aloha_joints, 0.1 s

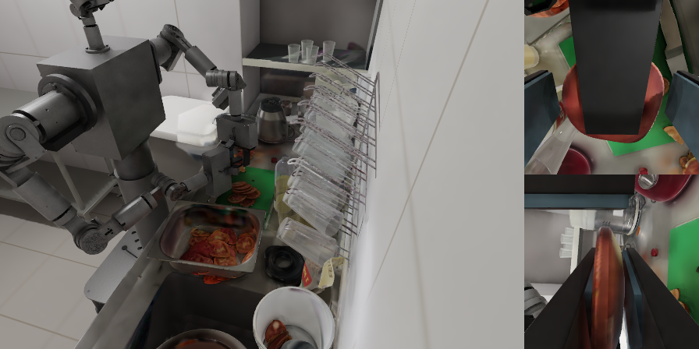R joints 118 -93 27 84 28 -17 -102, 399 70 213, 41 90 -14, 7 -18 -98, 10. L joints -143 -101 157 -89 -47 103 30, 396 67 222, 7 -18 -98, -92 38 -13, 69. Camera 726 -793 888, -21 75 -63, 96 27 0
[-2.493, -1.768, 2.748, -1.561, -0.812, 1.797, 0.523, 0.85, 2.066, -1.622, 0.463, 1.460, 0.486, -0.294, -1.779, 0.12]

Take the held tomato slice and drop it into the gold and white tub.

[-2.504, -1.770, 2.739, -1.569, -0.821, 1.813, 0.518, 0.85, 2.066, -1.622, 0.463, 1.460, 0.486, -0.294, -1.779, 0.11]
